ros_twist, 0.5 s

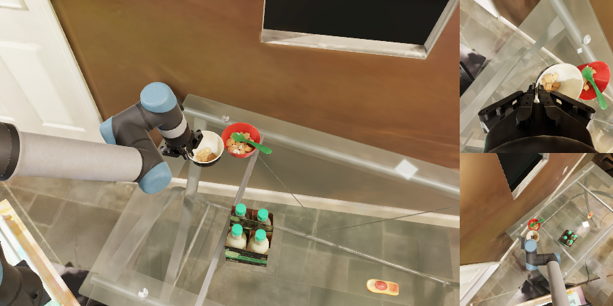R 581 4 61, 16 -6 -98, 92 -34 17, 5. Camera 229 -559 1083, 37 40 -84, 73 -68 0

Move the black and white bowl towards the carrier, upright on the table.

twist: {linear: {x: -0.072, y: -0.115, z: 0.030}, angular: {x: 0.00, y: 0.00, z: 0.00}}
gripper: {position: 0.000}
